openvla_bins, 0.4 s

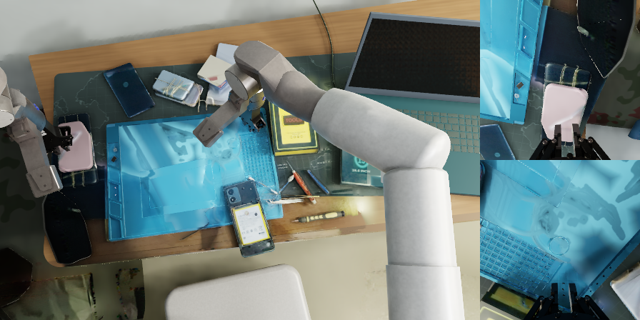R 22 -86 1020, 1 30 95, -63 -74 24, 14. L -390 -25 916, 0 30 95, -93 35 -11, 14. Camera 969, 0 -30 -95

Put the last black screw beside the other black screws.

137 123 94 128 128 128 50 128 128 128 128 128 128 52
